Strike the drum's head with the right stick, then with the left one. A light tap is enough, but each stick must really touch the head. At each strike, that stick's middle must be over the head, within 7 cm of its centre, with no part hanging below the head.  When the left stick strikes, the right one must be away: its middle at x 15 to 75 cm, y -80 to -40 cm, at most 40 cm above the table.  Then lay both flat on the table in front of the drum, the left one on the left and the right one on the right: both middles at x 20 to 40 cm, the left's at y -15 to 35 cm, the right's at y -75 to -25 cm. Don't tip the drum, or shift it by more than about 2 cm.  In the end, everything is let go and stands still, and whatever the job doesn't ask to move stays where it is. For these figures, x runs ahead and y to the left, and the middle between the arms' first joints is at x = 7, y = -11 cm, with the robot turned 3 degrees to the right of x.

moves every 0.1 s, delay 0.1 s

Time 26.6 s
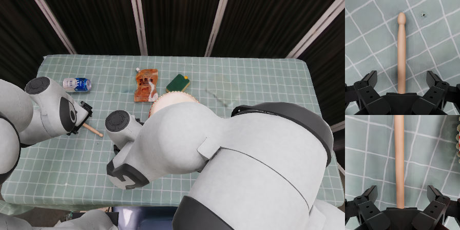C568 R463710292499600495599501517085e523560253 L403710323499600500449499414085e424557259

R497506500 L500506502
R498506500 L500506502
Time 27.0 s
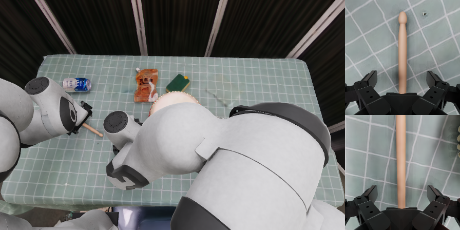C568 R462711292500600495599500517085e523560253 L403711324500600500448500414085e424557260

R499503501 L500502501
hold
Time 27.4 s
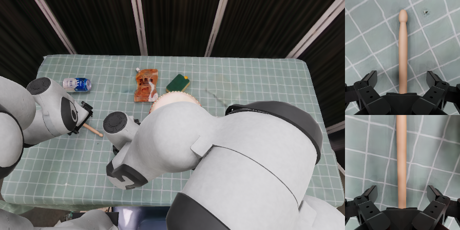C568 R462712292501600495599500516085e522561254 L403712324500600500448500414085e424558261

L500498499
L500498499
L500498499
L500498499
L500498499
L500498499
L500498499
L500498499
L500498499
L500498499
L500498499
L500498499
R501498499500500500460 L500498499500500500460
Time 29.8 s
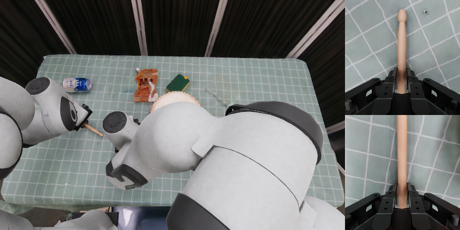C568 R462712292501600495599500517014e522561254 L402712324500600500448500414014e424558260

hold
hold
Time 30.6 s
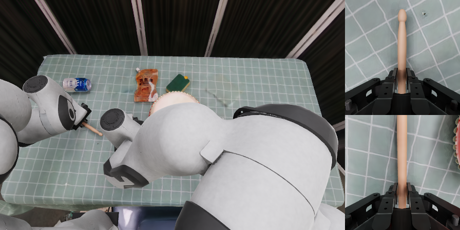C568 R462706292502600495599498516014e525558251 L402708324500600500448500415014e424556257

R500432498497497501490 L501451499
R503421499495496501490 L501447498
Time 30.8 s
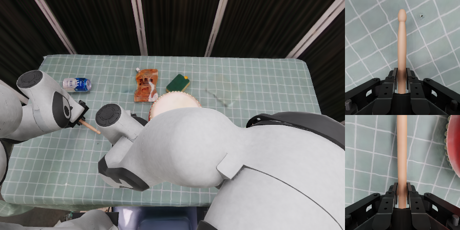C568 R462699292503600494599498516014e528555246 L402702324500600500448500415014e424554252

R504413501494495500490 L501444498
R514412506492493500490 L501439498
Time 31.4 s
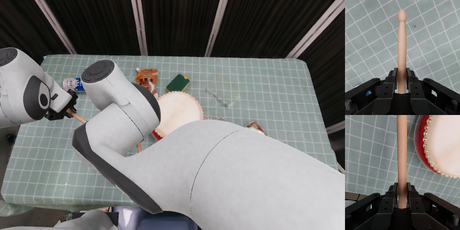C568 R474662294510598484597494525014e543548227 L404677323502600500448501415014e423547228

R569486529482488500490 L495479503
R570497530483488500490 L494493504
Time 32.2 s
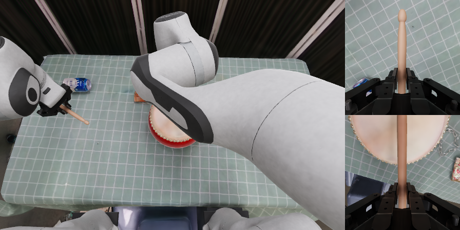C568 R515656306519590461592498540014e547548231 L403669323500600500448500414014e423547222

R493505512498495501490 L498502502
R493504511498496501490
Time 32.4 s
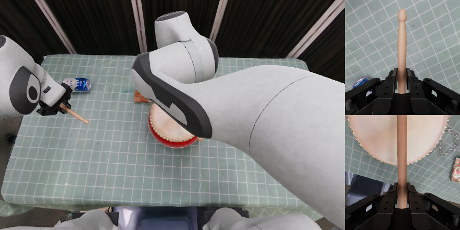C568 R515656306519590460591499540014e547548233 L403669324500600500448500414014e423547223

R493504511498496501490
R494505509498497501490
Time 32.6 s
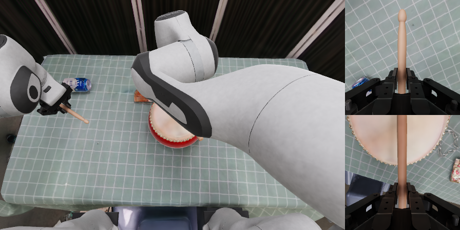C568 R515656307519590460591499542014e547548234 L402670324500600499448499414014e423547224

R495505507 L501499499
R498504504 L501499499
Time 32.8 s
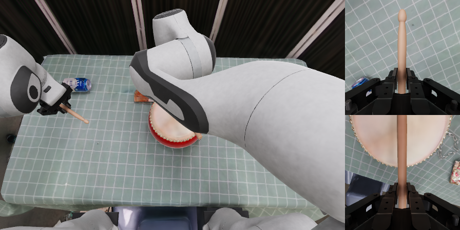C568 R514657308519589459590500543014e546548235 L402670324500600499448499414014e423547224

R500501502 L501499499
R502499500 L501499499
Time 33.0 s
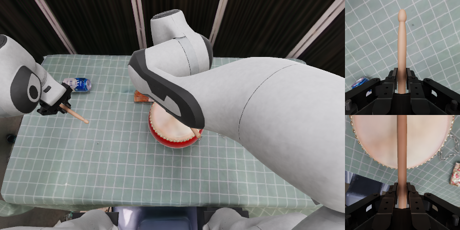C568 R513658309520589459590500544014e545549237 L402670324500600499448499414014e423547224

R502497499 L501499499
R502497498 L501499499
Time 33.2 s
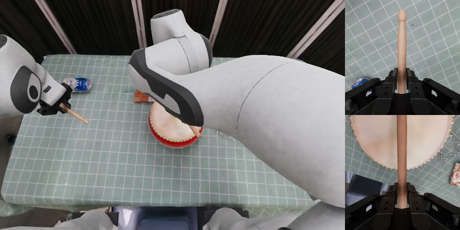C568 R514658310520589458590500544014e545549238 L402670324500600499448499414014e423547224

R501497498 L501499499
R500498497 L501499499
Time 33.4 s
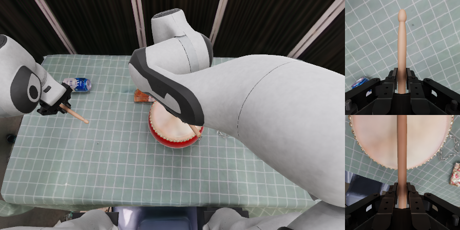C568 R514658310520589458590501544014e545549238 L402670324500600499448499414014e423547224

R500498497 L501499499
R501498497 L501499499
R501498497 L501499499
R501498497 L501499499
R501499497 L501499499
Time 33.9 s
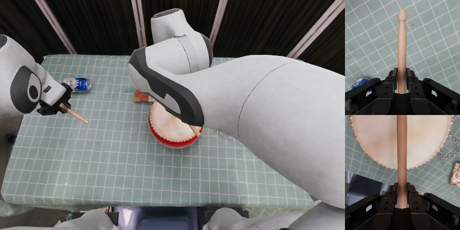C568 R514657310520589458590500544014e545549237 L402670324500600499448499414014e423547224

R501500497 L501499499
R501501497 L501499499
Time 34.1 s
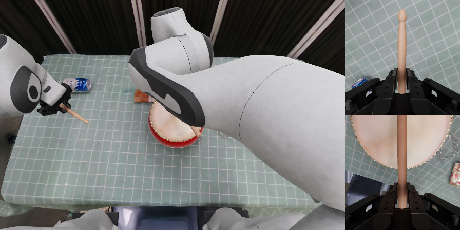C568 R514657310520589459590500544014e545549237 L402670324500600499448499414014e423547224

R501502497 L501499499
R501502498
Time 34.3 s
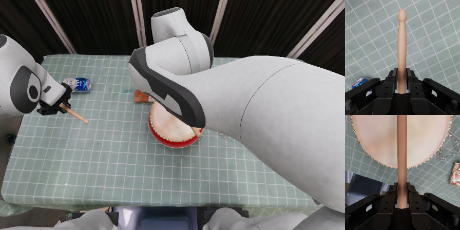C568 R514657309520589459590500544014e546549237 L402670324500600499448499414014e423547224

hold
hold
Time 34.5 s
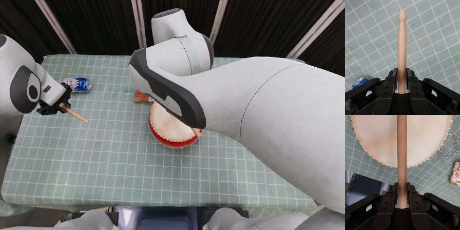C568 R514657309520589458590500544014e546549236 L402669324500600499448499414014e423547224

hold
R499500502
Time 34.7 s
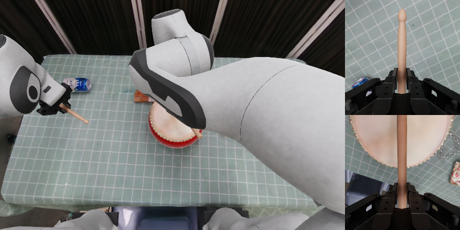C568 R514657309520589458590500544014e546549236 L402669324500600499448499414014e423547224

R499501502
R499501502
R499501502
hold
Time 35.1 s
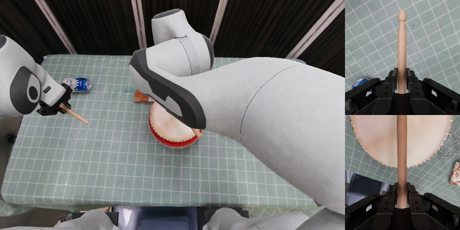C568 R514657309520589459590500544014e546549236 L403670324500600499448499414014e423547224

hold
hold
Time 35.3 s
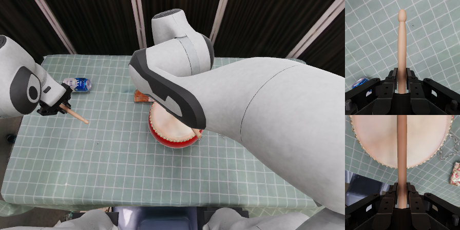C568 R514657309520589459590500544014e546549236 L403670324500600499448499414014e423547224

hold
R500515500
R500530500
R500538500
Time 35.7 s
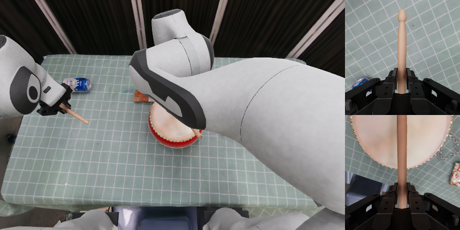C568 R514658309519589460590500544014e546549236 L403670324500600499448499414014e423547224

R500542500
R500532501
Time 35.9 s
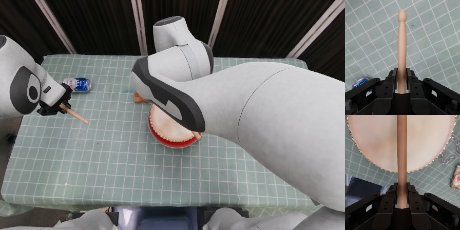C568 R514663309519590460590500544014e545549237 L403670324500600499448499414014e423547224

R499521503
R499512504
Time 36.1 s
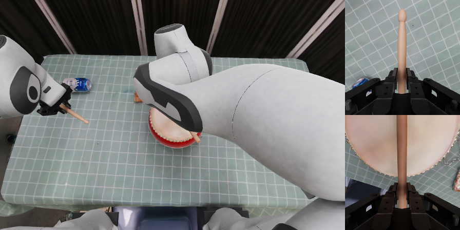C568 R514667308519590460590501544015e545549239 L403670324500600499448499414014e423547224

R499508504
R499508503
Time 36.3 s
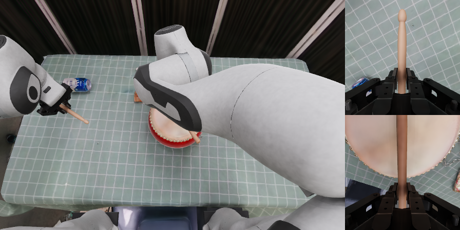C568 R514667308519590460590501544015e545549239 L403670324500600499448499414014e423547224

R499508503
R499491504500498500490
R499473504501496500490
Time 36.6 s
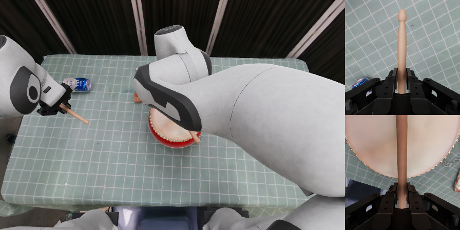C568 R514668308519590460590501544014e545549239 L403670324500600499448499414014e423547224

R514456499504490502490
R529441493506485504490
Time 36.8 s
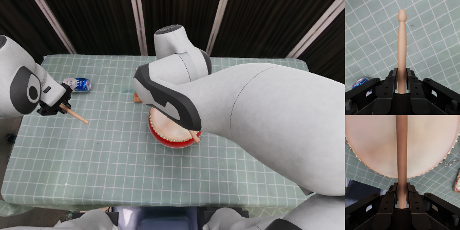C568 R514667309519590460589501545014e545549239 L403670324500600499448499414014e423547224

R554448482508481506490 L514495500501498501490
R574462471509480508490 L527490501502497503490
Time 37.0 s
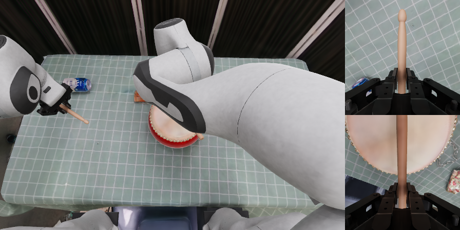C568 R517661310521591464586501551014e547548235 L403669324500600499448499415014e423547223

R589481461509480508490 L550481500502494506490
R593495456510480509490 L567474498503491508490
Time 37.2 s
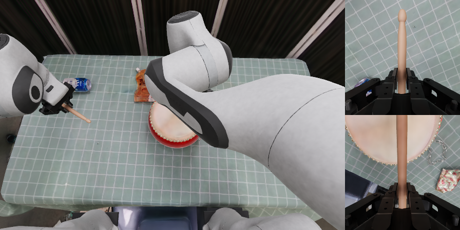C568 R527655309521593469580502559014e551547225 L406668325499600500449500414014e423547222

R590502455511479509490 L579473496503490510490
R586504456511479509490 L582474494503489511490
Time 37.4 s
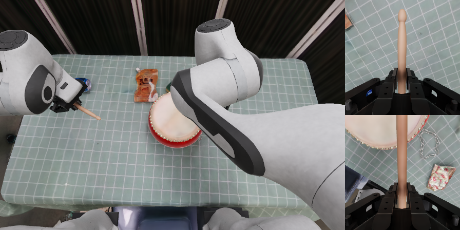C568 R542655304520594473575503567014e556547214 L417665326496600502452500412014e425547220

R579510459511480509490 L581481493503489511490
R572517463511481509490 L579488494503488511490
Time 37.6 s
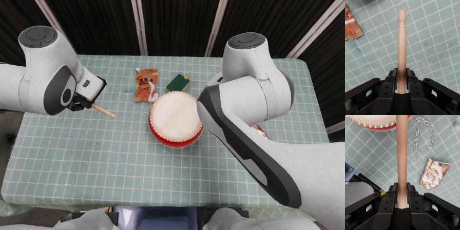C568 R556657299519596479568503574014e560549203 L431661326491600504456500410014e427547216

R551533471509485507490 L578495497502488511490
R531547478507489505490 L578500500502488512490
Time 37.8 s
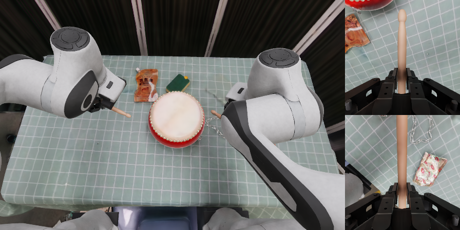C568 R568660295517597484561502579014e562551194 L444659324486599506461500408014e429547215

R512559486505493503490 L579503504502488512490
R502565492502495501490 L582508508501488512490
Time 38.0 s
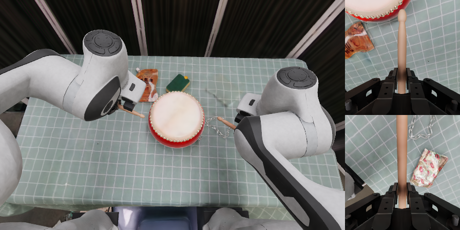C568 R573667292514598489558501582014e563553191 L455657322481598507466500406014e431547215

R499568496500497500490 L585511510501488512490
R501570498 L587512511500488511490
